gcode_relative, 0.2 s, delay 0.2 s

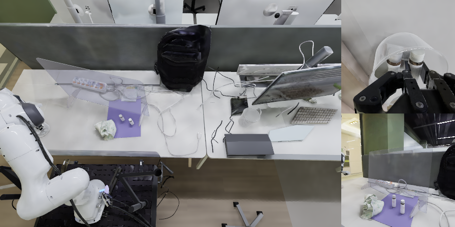R 406 482 46, -30 -12 -95, -28 -94 21, 23. Camera 5 -464 1106, 44 1 -90, 1 -100 -1

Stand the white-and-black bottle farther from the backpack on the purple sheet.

G91 G1 X0.7 Y-0.2 Z31.0 A0.0 B0.0 C0.0 S0.0
